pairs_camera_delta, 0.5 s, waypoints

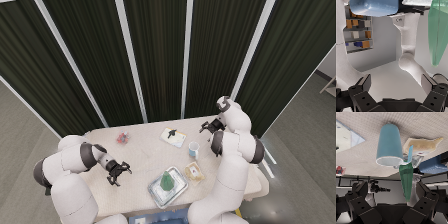R 271 181 1069, -72 70 6, 53 60 -60, 85. L -266 413 885, 77 35 -53, 62 -59 52, 85. Camera 1107, -4 -68 -73

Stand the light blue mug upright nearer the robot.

done
